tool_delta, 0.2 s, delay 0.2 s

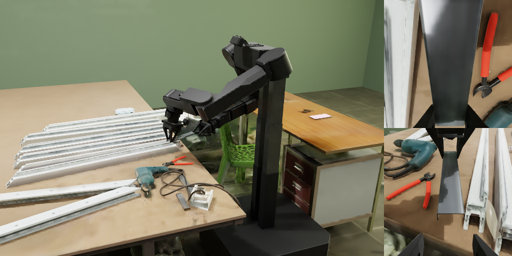R 27 735 1928, -71 22 -67, -68 1 73, 44. L -110 719 1804, -15 98 -14, 68 0 -73, 25. Camera 820, 0 34 94, 100 0 0

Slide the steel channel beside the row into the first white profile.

R510500530499502501499 L500500500500500500476
